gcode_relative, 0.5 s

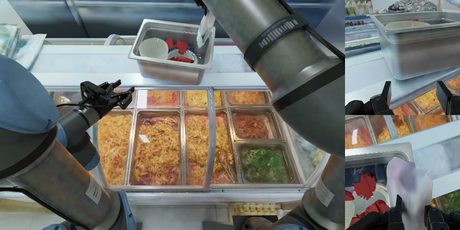R 705 -133 286, 22 -16 -96, -30 -95 9, 26. L 519 182 107, 83 -50 -26, -51 -86 0, 61. Camera 72 3 665, 49 0 -87, 0 -100 0

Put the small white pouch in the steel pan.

T1 G91 G1 X10.2 Y8.0 Z-31.3 A-3.1 B7.6 C2.7 S0.2
T2 G91 G1 X0.0 Y0.0 Z0.0 A0.0 B0.0 C0.0 S61.7
